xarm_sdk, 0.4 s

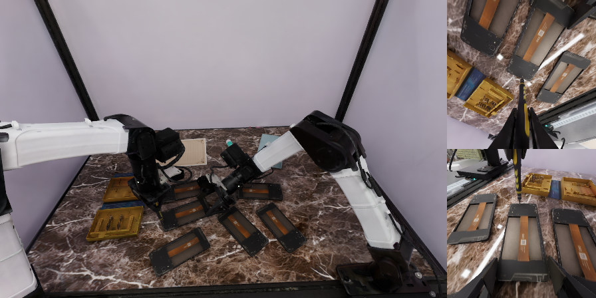R 277 24 15, -28 82 -49, 95 33 0, 73. L 219 162 106, -3 5 -100, -71 -71 -2, 15. Camera -183 1 622, 77 -7 -63, -10 -99 -1
right.set_servo_cartesian([277.2, 24.1, 15.3, 179.9, -60.5, 109.2])
right.set_gripper_position(660)
left.set_servo_cartesian([219.4, 161.5, 105.9, -179.1, 3.1, -44.9])
left.set_gripper_position(135)

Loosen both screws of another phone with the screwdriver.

right.set_servo_cartesian([277.0, 24.1, 15.5, 179.8, -60.5, 109.2])
right.set_gripper_position(556)
left.set_servo_cartesian([216.8, 151.6, 94.9, -179.1, 3.1, -1.1])
left.set_gripper_position(0)
